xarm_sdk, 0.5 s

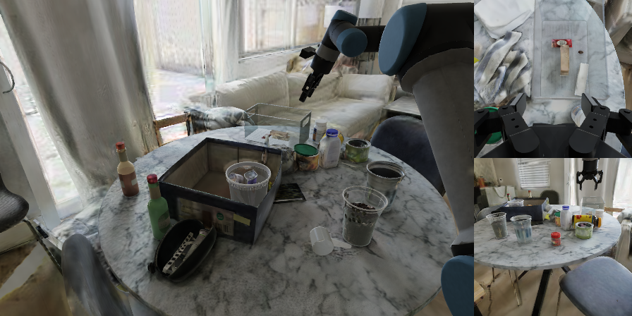R 820 -346 212, 34 15 -93, 38 -92 -1, 70. Camera 107 520 520, 71 -53 -46, -61 -79 -3
arm.set_servo_cartesian([819.8, -345.9, 212.4, -179.3, -21.7, 22.3])
arm.set_gripper_position(701)

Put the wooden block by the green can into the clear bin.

arm.set_servo_cartesian([807.4, -343.9, 224.1, -179.5, -22.0, 22.4])
arm.set_gripper_position(698)
